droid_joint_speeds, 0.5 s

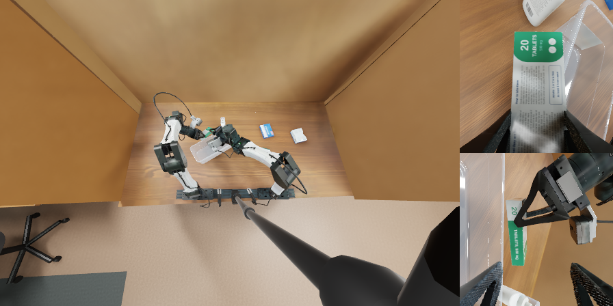R joints 45 103 69 6 -11 -85, 356 140 192, 49 74 -47, 40 28 87, 64. L joints 12 113 88 -65 37 42, 381 229 122, 13 -59 -79, -52 -72 46, 44. Camera -19 43 922, 32 -1 -95, -1 -100 0

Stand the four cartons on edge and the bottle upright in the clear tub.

[0.00, 0.00, 0.00, 0.00, 0.00, 0.00, 0.31, 0.04, 0.00, 0.09, -0.32, 0.07, 0.21, 0.58]
